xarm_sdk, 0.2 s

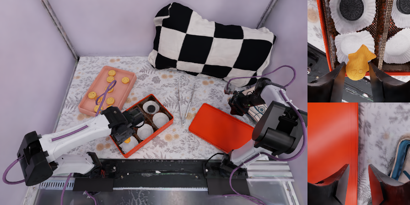R 290 -388 73, 28 42 -86, 84 -54 2, 34. L 135 161 103, 28 19 -94, 63 -77 3, 36. Camera -123 11 857, 51 2 -86, 1 -100 -2
right.set_servo_cartesian([290.5, -388.1, 73.1, 179.0, -30.2, 57.7])
right.set_gripper_position(324)
left.set_servo_cartesian([134.7, 161.1, 103.1, 178.1, -19.9, 39.9])
left.set_gripper_position(343)

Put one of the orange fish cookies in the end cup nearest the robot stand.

right.set_servo_cartesian([290.4, -387.8, 73.1, 179.0, -30.2, 57.7])
right.set_gripper_position(320)
left.set_servo_cartesian([119.2, 161.5, 77.6, 180.1, -21.6, 43.9])
left.set_gripper_position(280)
